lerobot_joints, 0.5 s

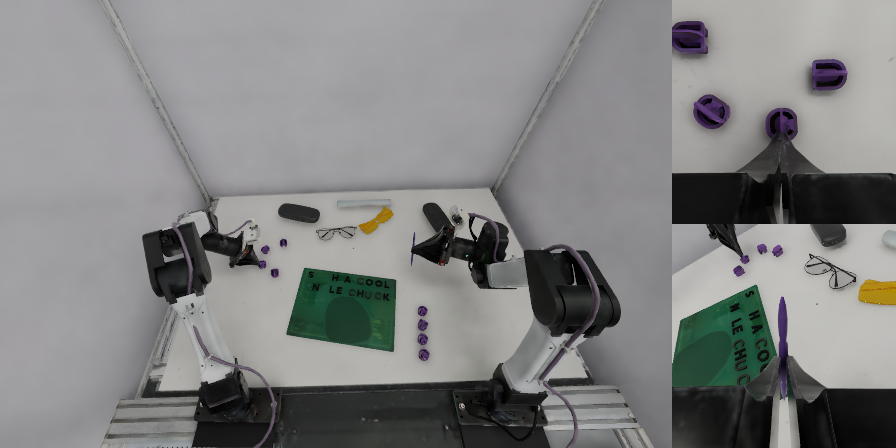R joints -1 104 40 55 -70 11, 371 -156 139, 38 92 -6, 87 -37 -32, 6. L joints 19 128 92 -62 50 102, 399 334 32, 13 -76 -64, -99 -17 0, 1. Camera -115 52 825, 64 3 -76, 1 -100 -3
{"right_j1.pos": -1.5, "right_j2.pos": 104.0, "right_j3.pos": 40.4, "right_j4.pos": 55.0, "right_j5.pos": -69.8, "right_j6.pos": 11.0, "right_grip.pos": 7, "left_j1.pos": 19.0, "left_j2.pos": 127.6, "left_j3.pos": 91.8, "left_j4.pos": -61.9, "left_j5.pos": 49.5, "left_j6.pos": 102.4, "left_grip.pos": 1}

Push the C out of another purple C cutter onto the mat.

{"right_j1.pos": -1.5, "right_j2.pos": 104.0, "right_j3.pos": 40.4, "right_j4.pos": 55.0, "right_j5.pos": -69.8, "right_j6.pos": 11.0, "right_grip.pos": 0, "left_j1.pos": 18.7, "left_j2.pos": 123.8, "left_j3.pos": 96.1, "left_j4.pos": -65.3, "left_j5.pos": 49.6, "left_j6.pos": 97.6, "left_grip.pos": 0}
